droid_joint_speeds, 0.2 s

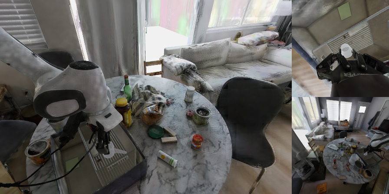R joints -12 7 -12 -143 2 152 23, 428 -200 95, -1 -2 -100, 76 65 -1, 47. Camera 238 -521 584, 66 47 -59, 58 -82 0

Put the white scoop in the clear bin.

[-0.02, 0.17, 0.04, 0.02, 0.09, 0.13, -0.08, 0.92]
